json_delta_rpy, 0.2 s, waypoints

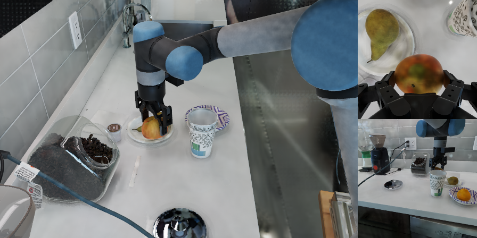R 621 -237 96, -1 0 -100, -84 55 1, 75. Camera 357 480 666, 21 -79 -58, -97 -26 0

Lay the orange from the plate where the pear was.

{"arm": {"position": {"x": -50.7, "y": 73.1, "z": -26.2}, "rotation": {"roll": 0.2, "pitch": -0.4, "yaw": 3.3}, "grip": 0.41}}
